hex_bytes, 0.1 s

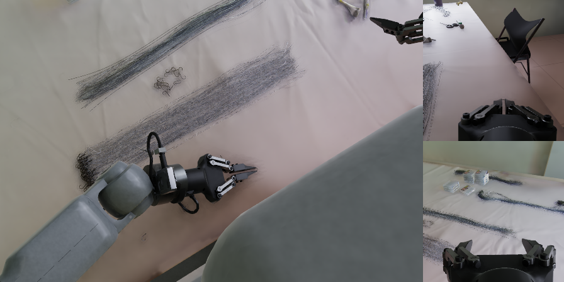R 307 865 401, -65 58 50, 60 -1 80, 89. L 84 1073 127, 84 50 21, 24 -1 -97, 7. Camera 1091, 0 98 17, 100 0 0

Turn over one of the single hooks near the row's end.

80080080080080080000082B8007F3805808807F27
